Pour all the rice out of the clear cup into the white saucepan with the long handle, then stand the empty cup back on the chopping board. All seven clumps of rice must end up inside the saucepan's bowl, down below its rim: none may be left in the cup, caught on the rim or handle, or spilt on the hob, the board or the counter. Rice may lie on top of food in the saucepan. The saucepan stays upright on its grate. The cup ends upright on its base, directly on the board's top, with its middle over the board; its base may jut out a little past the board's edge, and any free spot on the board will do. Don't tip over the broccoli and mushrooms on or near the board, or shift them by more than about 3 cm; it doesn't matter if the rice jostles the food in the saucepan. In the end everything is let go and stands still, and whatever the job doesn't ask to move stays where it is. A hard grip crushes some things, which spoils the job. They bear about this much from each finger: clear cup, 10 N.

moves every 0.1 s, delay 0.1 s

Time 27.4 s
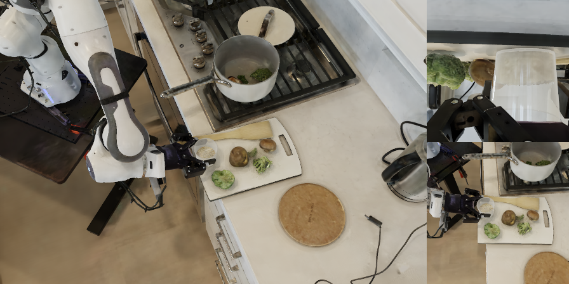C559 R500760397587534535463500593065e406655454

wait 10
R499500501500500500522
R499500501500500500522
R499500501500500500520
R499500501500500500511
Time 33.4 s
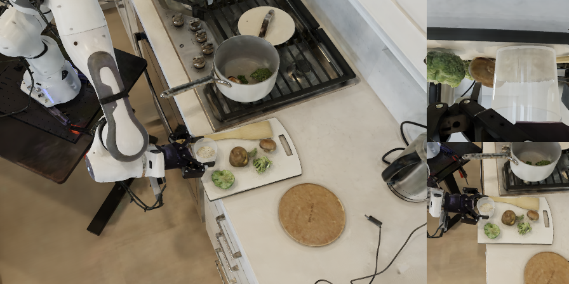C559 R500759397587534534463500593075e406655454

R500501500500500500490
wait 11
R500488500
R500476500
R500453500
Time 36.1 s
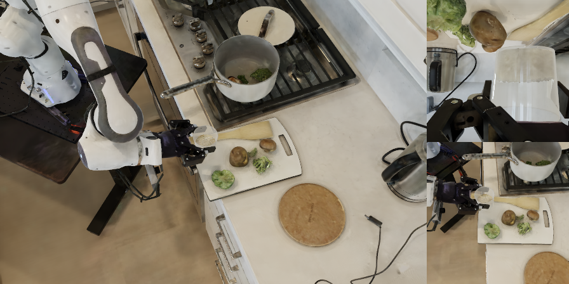C559 R500742397587534534463500593065e397647459

hold
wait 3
R501487500
R501473501
R503450505505502502500
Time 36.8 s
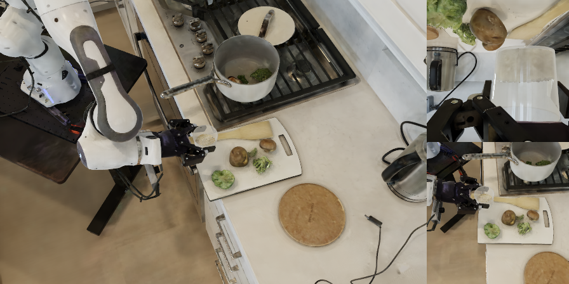C559 R500740397587535535463500593065e395646460

R505432509510504503500
R509425521515506505500
R512425531519508506500
R516436545521509507500
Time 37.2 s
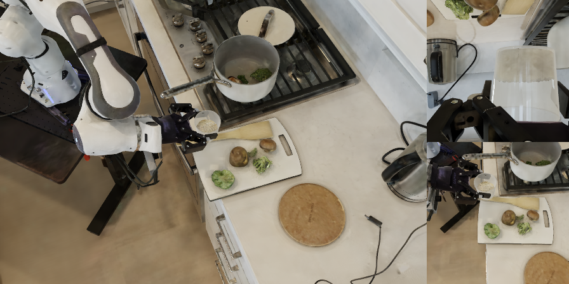C559 R503721401587535534468486594065e385640464

R519448557522509508500
R518465559520507508500
R516478557518506507500
R514486551516506506500
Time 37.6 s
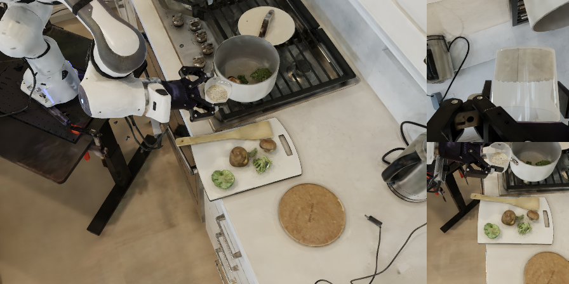C559 R510706416587534534478465591065e375636470

R508493535512504505500
R509496534512505504500
R511496536513505504500
R515496542514506504500
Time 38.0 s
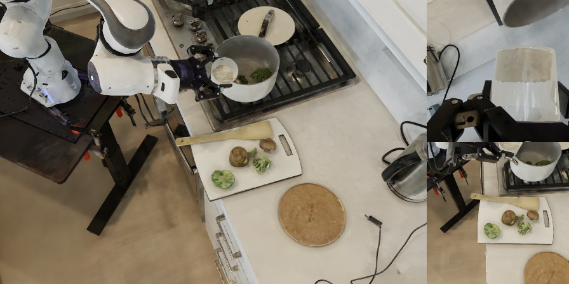C559 R513704427587536535484454587065e371635472

R513496535511505503500
R514498537512505503500
R515500537513506503500
R517501542515506504500
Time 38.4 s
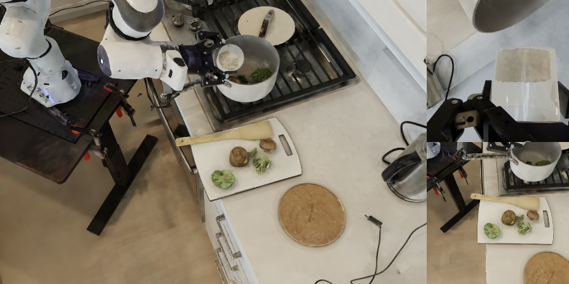C559 R517703438587535535490444582065e370634474

R513502534512505503500
R514503535512505504500
R515504536514506504500
R517505539515507505500
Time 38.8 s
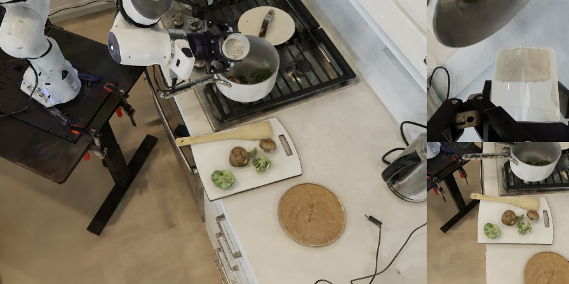C559 R521704449587535535497434575065e370634476

R516506538518508506500
R515508534521509507500
R514509529523509508500
R514510525525510509500
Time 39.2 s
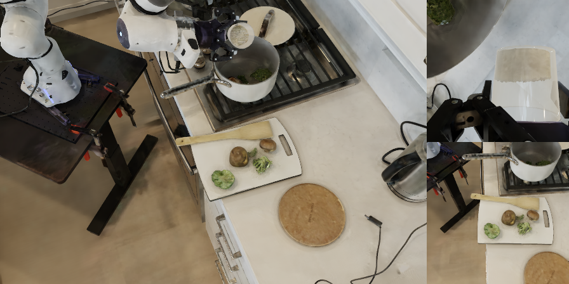C559 R524704461587535535507421561065e371634477

R515511523525510510500
R516512522525511510500
R516511520525511510500
R517510518525511510500
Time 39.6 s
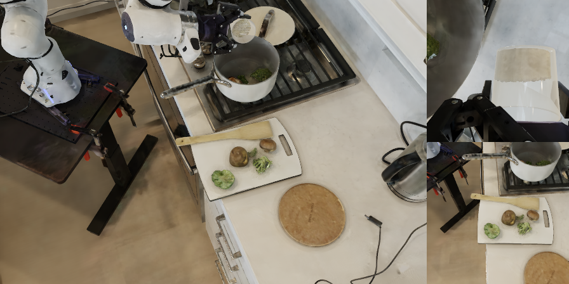C559 R526706467587535535520410539065e372634478

R517509515525511509500
R517508514525511509500
R517508512525511509500
R517508511525510509500
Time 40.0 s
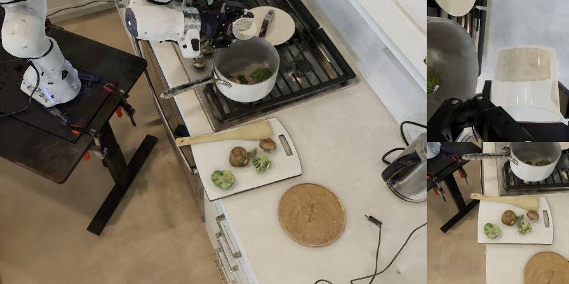C559 R527707472587535535532406514065e373634479

R516506507519508507500
R515506506519508507500
R515506506520509508500
R515506506523510509500
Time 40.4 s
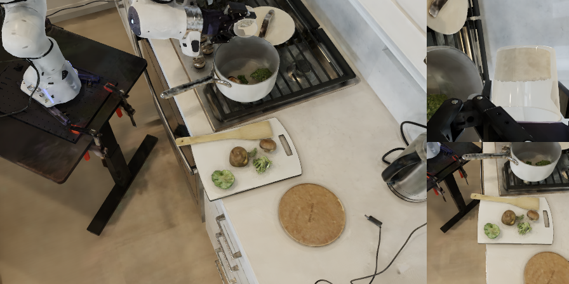C559 R528708474587535535539408494065e375635480

R514506506524511509500
R514505505525511509500
R513505504526511509500
R513505503526511510500
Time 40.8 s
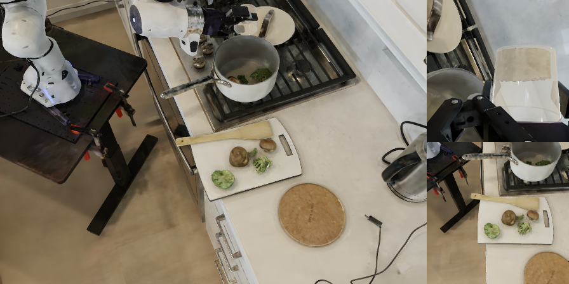C559 R529708475587535535546417469065e375635480

R513505503526511510500
R513505504526511510500
R513505504526511510500
R512505503519508507500
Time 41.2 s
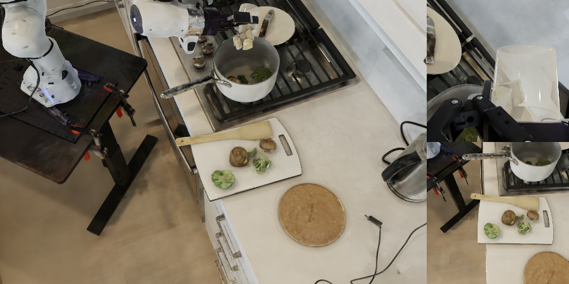C559 R529708476587535535549432445065e375635480

R512506502511505504500
R511506502506503502500
R511506502504502501500
R511506502503502501500
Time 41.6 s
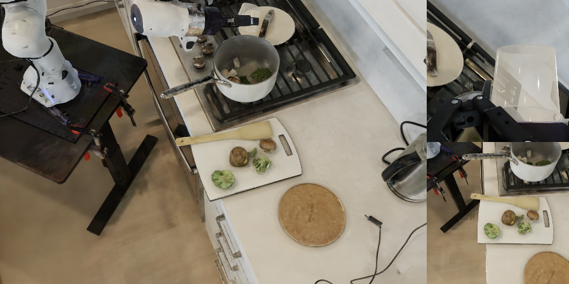C559 R529708476587535535550438439065e376635480

R511506502503502501500
R510506501
R508505500
R505503499
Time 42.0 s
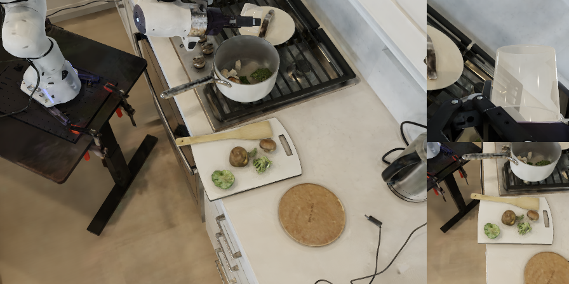C559 R532710477587535535549440437065e378635481

R502500498
R500498498
R498497499
R497498499
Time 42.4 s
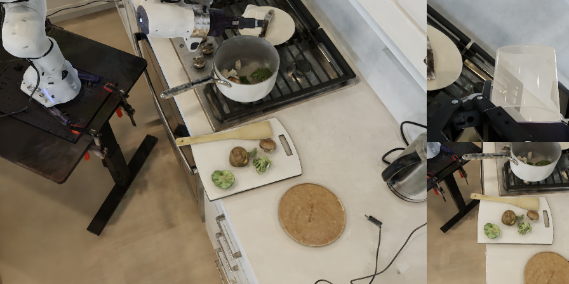C559 R533710477587535535549440437065e379636481

R497499500
R497499500
R497499501
R497499501
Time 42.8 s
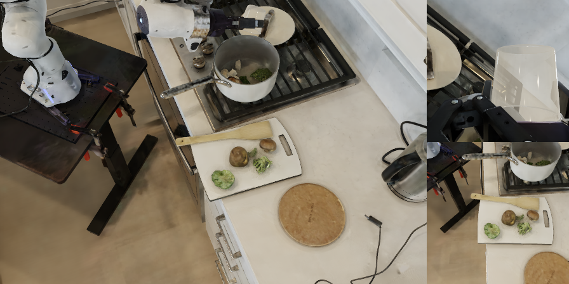C559 R533710476587535534549440436065e379636481

R497499501484493493500
R497499501468487487500
R493495489464486486500
R488492478467487487500
R483489466471488489500
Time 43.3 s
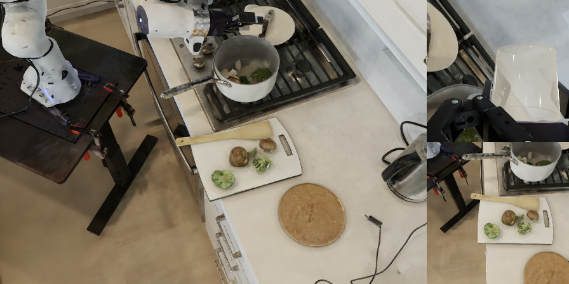C559 R533709474588535534546420461065e379636480

R478488459473488490500
R480491470481490492500
R478492471482490492500
R477494471481489492500
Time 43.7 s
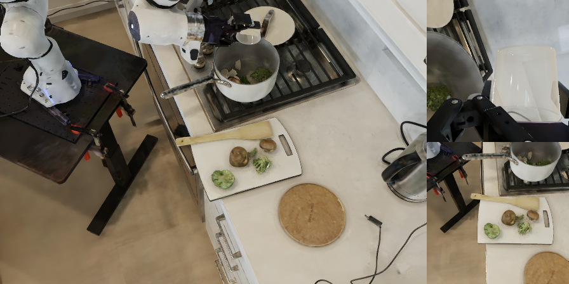C559 R529705462588535531541410483065e375635478

R480497478484489494500
R479497474483489493500
R477497470481488493500
R480498477484490494500
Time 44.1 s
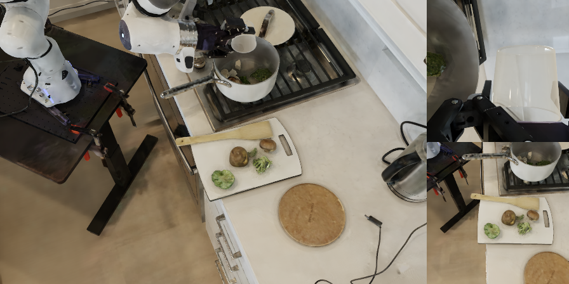C559 R525703452588535532536407501065e373635477

R479498473482489494500
R478499471480489493500
R481500478484490494500
R479501474483489493500
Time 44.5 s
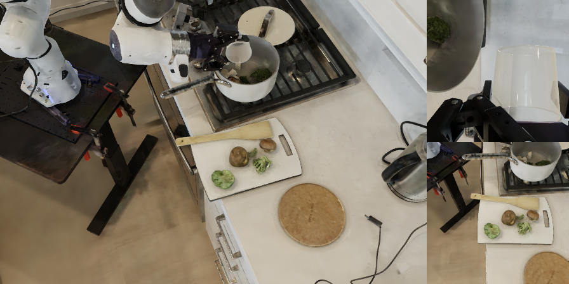C559 R521702442588535531530406519065e371634475

R478502471481488493500
R481503477484490494500
R481504472482490494500
R481506470480489493500
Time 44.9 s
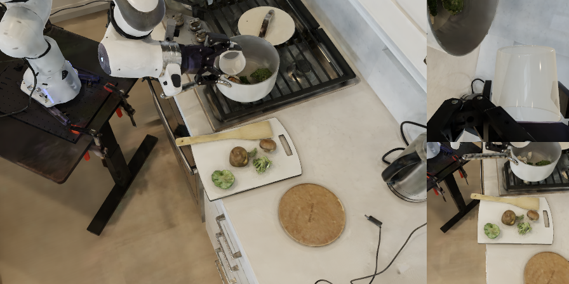C559 R516702432589534531523409535065e370634474

R484506476483489494500
R484509471482489494500
R484513467480489494500
R489514473483490495500
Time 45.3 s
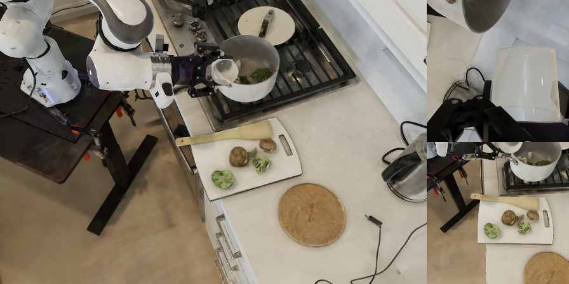C559 R511702423589533532513415551065e370635472

R489518470482490495500
R489521468480489494500
R492520474483490495500
R491525472481489495500
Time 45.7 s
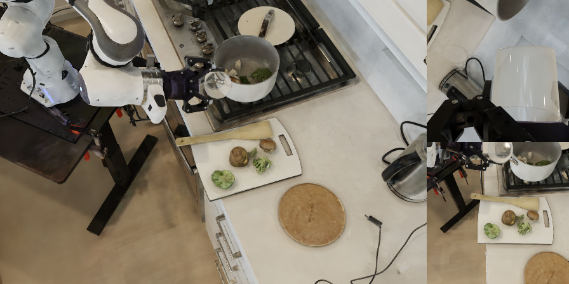C559 R507706414589533532505424565065e372635470

R491530471479488494500
R494526477482490495500
R494532477481490495500
R495536477480489494500
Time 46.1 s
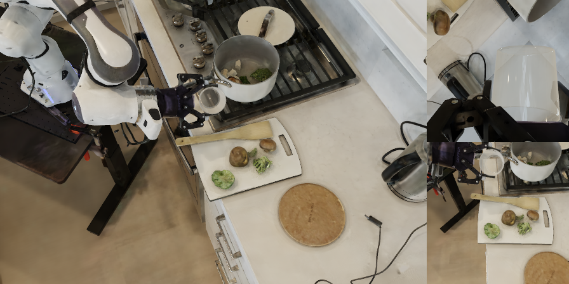C559 R504713407588534532497436577065e377637467

R497530483483490494500
R498536483482490493500
R499540484480490492500
R500533488483491493500
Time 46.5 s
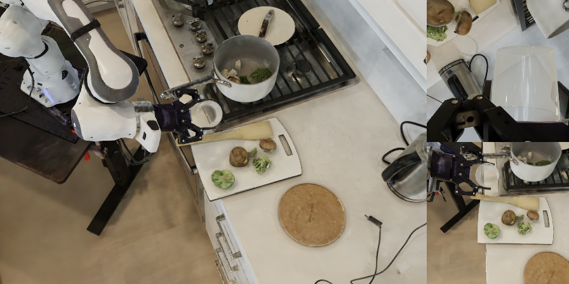C559 R502723402588535533488450586065e383639464

R500537489482491493500
R500539490479490491500
R501542491476489490500
R501545492475488489500
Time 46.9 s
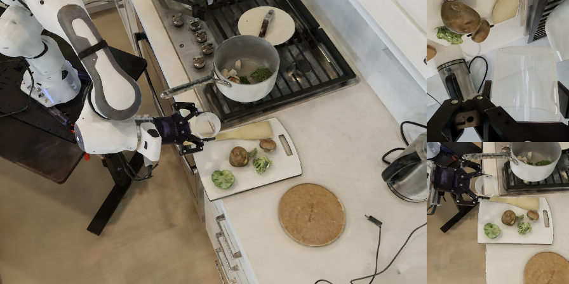C559 R501734400588535533479468592065e390643461

R502546494474488489500
R503544495475488490500
R503532497481490492500
R504527497487493494500
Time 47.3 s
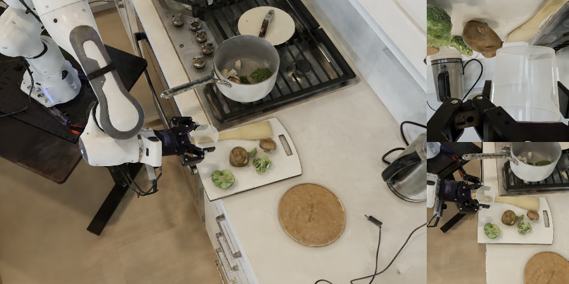C559 R500747399588535533468491594065e396647458

R504523497492495496500
R504521498495496496500
R503519498496496497500
R503517498497496497500
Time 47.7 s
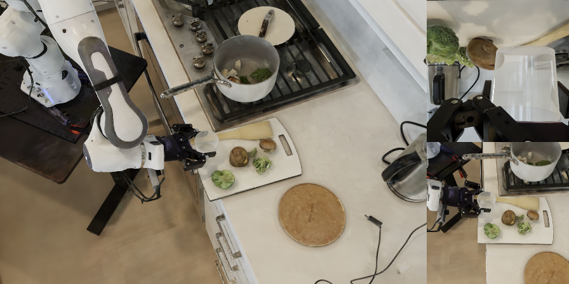C559 R501753399587536533466496594065e400650456

R502515498497497497500
R502513498497497497500
R502512499497497497500
R502511499497497497500
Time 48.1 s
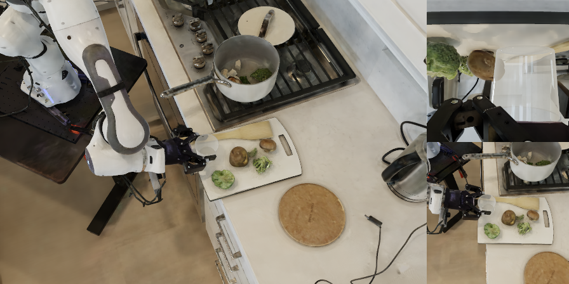C559 R501757398587536533466496594065e402652454

R503510499497497497500
R502507499497497497500
R502505499497497497500
R502503499497497497500
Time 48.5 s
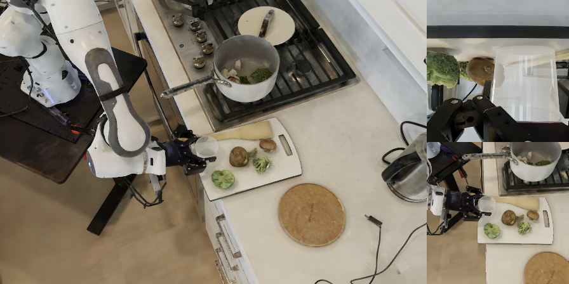C559 R501759398587536533465497594065e403653454

R502501499498498497500
R502501499498498497500
R502501499498498497500
R501502499498498498500
